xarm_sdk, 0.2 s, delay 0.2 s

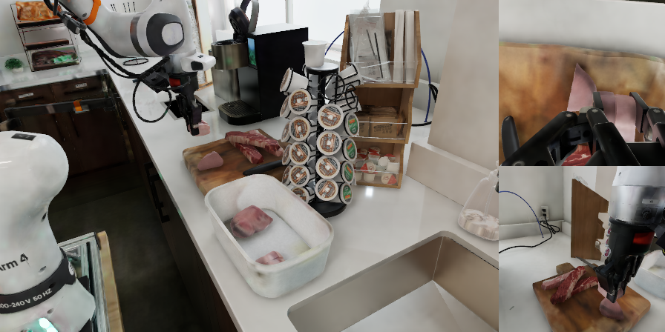R 403 316 145, 0 0 -100, -7 100 0, 32. Camera 199 -550 512, 34 80 -50, 90 -43 -8
arm.set_servo_cartesian([402.7, 315.8, 145.0, -179.9, 0.0, -175.8])
arm.set_gripper_position(307)

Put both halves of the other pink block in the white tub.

arm.set_servo_cartesian([400.2, 314.2, 147.9, -180.1, 0.0, -175.9])
arm.set_gripper_position(0)
